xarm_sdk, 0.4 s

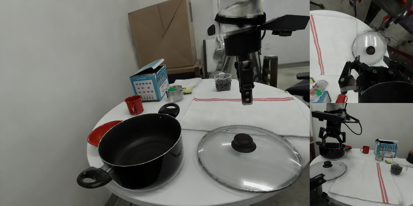R 380 73 159, -10 5 -99, -51 85 9, 88. Camera 188 457 362, 79 -48 -39, -58 -78 -22
arm.set_servo_cartesian([380.1, 72.5, 159.5, 174.6, -3.2, -148.9])
arm.set_gripper_position(850)

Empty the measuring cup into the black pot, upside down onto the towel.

arm.set_servo_cartesian([385.0, 29.5, 129.1, 164.1, -3.6, -153.7])
arm.set_gripper_position(847)
